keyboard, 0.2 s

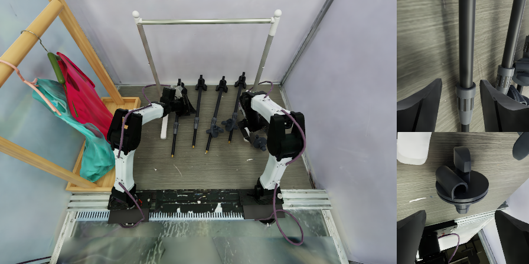R 299 762 398, 36 93 -11, 91 -32 28, 86. L -49 790 581, 63 61 48, 74 -66 -14, 47. Camera 849, -1 87 49, 100 1 0

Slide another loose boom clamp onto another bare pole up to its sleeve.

R> d2 s1 L> f1 w1
